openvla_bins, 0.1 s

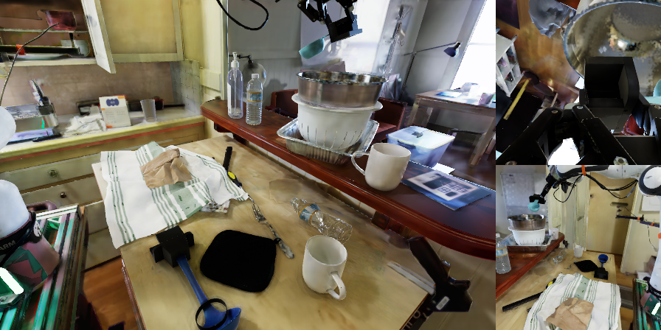R 222 -343 582, 61 52 60, -71 2 71, 46. Camera 483, 3 -88 -47

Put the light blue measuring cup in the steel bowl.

133 127 132 129 128 127 16
